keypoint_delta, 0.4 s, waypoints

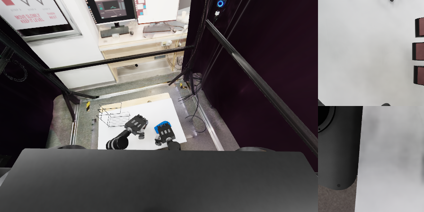R 20 969 230, -75 66 7, 54 54 65, 80, tips -30 89 164, -6 173 196, -11 197 172, -9 216 144. L -159 905 271, 74 65 -18, 30 -55 -78, 63, tips -26 -97 159, -21 -161 173, -27 -184 149, -26 -202 121. Base. Camera 1026, -1 86 51, 100 1 0

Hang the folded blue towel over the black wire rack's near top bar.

R499499504502503504497498498t500500500i500500500m500500500r500500500 L500500500499503504501497497t500500500i500501500m501499500r500499500 B500500501
